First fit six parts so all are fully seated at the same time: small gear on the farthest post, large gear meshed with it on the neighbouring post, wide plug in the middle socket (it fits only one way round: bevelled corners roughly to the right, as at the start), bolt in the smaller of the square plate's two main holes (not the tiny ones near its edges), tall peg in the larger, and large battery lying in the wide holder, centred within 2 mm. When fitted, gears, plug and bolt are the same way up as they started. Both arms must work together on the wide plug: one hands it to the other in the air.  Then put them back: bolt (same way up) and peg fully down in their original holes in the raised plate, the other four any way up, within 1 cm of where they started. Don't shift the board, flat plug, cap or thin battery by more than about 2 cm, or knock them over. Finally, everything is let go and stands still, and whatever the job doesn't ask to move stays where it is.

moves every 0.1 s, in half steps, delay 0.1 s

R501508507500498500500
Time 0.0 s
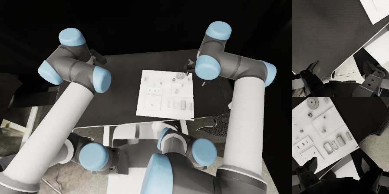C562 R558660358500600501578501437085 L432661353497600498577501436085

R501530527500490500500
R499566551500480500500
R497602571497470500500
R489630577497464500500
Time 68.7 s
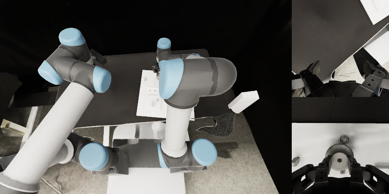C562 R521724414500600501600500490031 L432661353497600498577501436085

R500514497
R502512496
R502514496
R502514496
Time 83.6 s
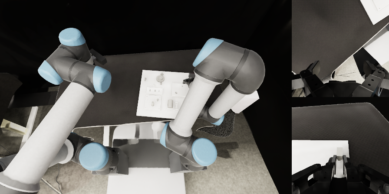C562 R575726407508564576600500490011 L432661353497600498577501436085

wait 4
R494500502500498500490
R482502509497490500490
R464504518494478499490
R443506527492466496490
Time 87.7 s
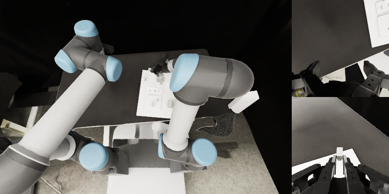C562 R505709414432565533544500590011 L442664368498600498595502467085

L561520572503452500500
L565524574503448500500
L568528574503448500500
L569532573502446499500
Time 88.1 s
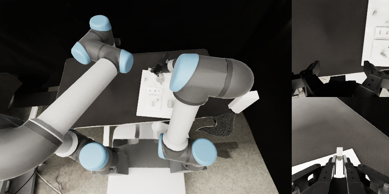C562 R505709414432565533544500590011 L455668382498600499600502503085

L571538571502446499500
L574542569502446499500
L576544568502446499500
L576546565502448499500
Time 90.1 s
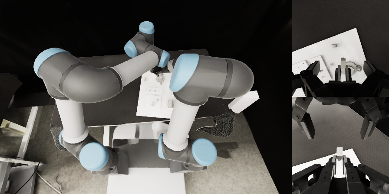C562 R505709414432565533544500590011 L498700417500600500544500590085

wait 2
L504516502
L510542503
L510552503
L504534499
L499512498
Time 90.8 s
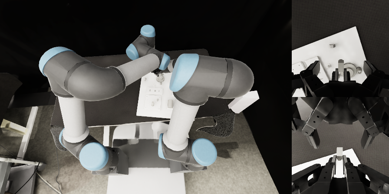C562 R505709414432565533544500590011 L500706418500600500544500590085

L499504498
hold
hold
hold
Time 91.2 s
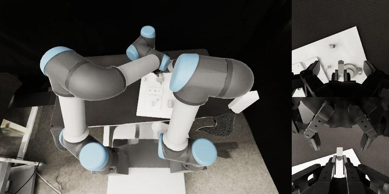C562 R505709414432565533544500590011 L500707417500600500544500590085

hold
L499500498500502500460
L499500498500502500460
L500498500500500500460
L500498500502500499460
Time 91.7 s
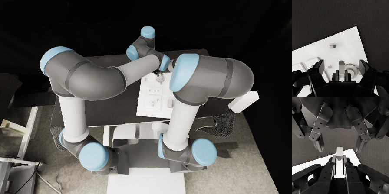C562 R505709414432565533544500590011 L499707417500600500544500590060

L500498500502500499460
L500498500500500500460
L500496500500500500473
L500498500500500500488
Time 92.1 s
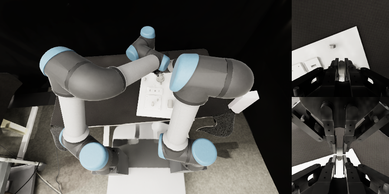C562 R505709414432565533544500590011 L499707417500600500544500590012

L501500502500500500488
L501500502500500500488
hold
hold
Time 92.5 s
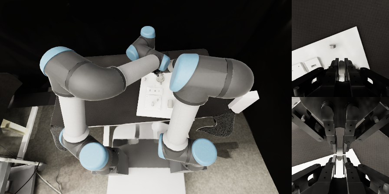C562 R505709414432565533544500590011 L499707417500600500544500590012

R500500500500500500514
R500500500500500500514
R500500500500500500514
R500500500500500500505
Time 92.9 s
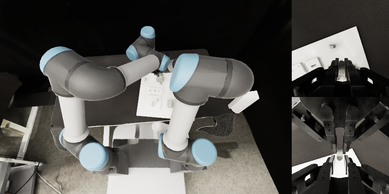C562 R505709414432565533544500590022 L499707417500600500544500590012

R508490497
R515482493
R523476490
R523476490
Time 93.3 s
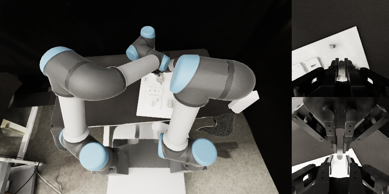C562 R507706413432565533543500590025 L499707417500600500544500590012

R515484493
R508492497
hold
hold
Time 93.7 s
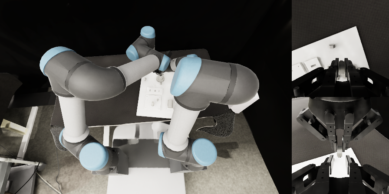C562 R509704413432565533543500590025 L499707417500600500544500590012

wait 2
R506500501497504500500
R526506505486512495500
R556512507473526488500
R587516508460542481500
R611514505452554474500
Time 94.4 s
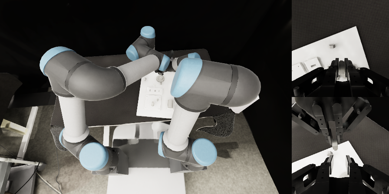C562 R517707413441574532556510582025 L499707417500600500544500590012

R630506497449564471500
R644496486451568467500
R649484473454572464500
R645472465457570465500
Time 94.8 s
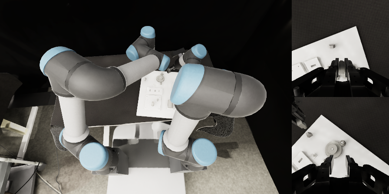C562 R539708411466591525584517552025 L499707417500600500544500590012

R633464459463566466500
R615460459473556468500
R587464465482544474500
R555472480490528485500
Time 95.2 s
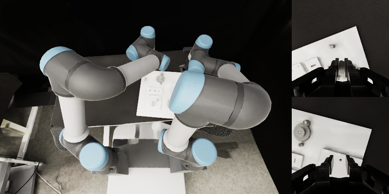C562 R562702403494599511599505512025 L499707417500600500544500590012

R525486493495512494500
R508494501
R502496503
R501496504
